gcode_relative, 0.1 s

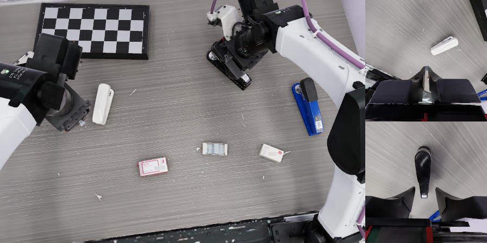R 447 -190 51, 28 21 -94, 61 -79 1, 61. L 320 214 137, 26 23 -94, 65 -76 0, 11. Camera 120 11 733, 27 -5 -96, -12 -99 2

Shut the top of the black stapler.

T1 G91 G1 X0.0 Y0.0 Z0.0 A0.0 B0.0 C0.0 S61.5
T2 G91 G1 X0.0 Y0.0 Z0.0 A0.0 B0.0 C0.0 S5.1
